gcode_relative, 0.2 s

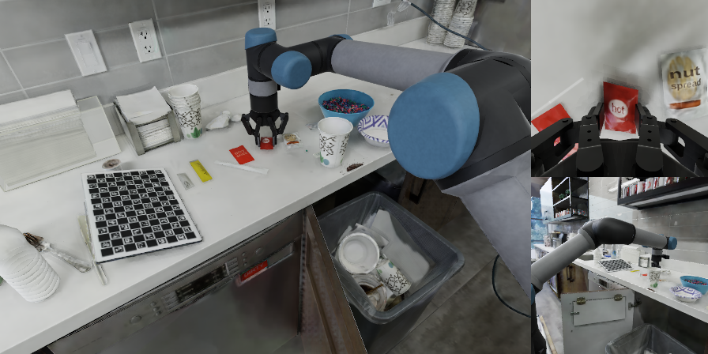R 844 129 22, -1 0 -100, -55 -83 0, 35. Camera 179 514 524, 67 -38 -64, -52 -85 -5

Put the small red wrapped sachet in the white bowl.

G91 G1 X-0.1 Y0.1 Z7.0
